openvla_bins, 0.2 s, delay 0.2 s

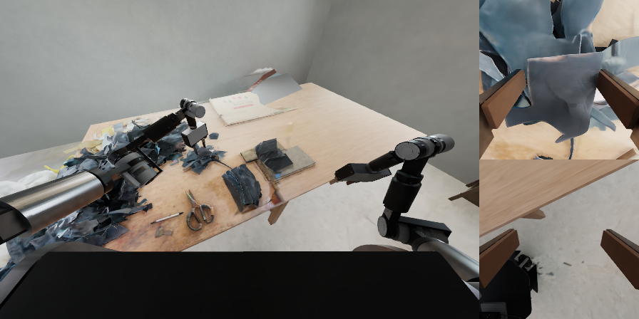R 481 110 641, -1 46 89, 100 2 0, 74. L -249 -64 850, 1 66 75, 57 -62 54, 63. Base. Camera 656, 0 -67 -75

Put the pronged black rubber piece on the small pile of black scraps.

128 128 128 128 128 128 255 128 129 129 128 128 128 79 128 128 128
